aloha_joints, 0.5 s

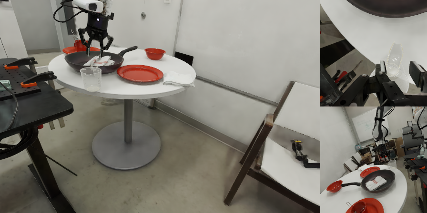R joints 19 12 -34 -146 22 145 90, 387 -109 136, -13 15 -98, 81 -55 -19, 42. Camera 15 -763 336, 69 50 -52, 64 -76 11
[0.324, 0.213, -0.600, -2.555, 0.380, 2.528, 1.568, 0.47]

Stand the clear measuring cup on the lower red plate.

[0.306, 0.205, -0.665, -2.594, 0.339, 2.631, 1.613, 0.47]
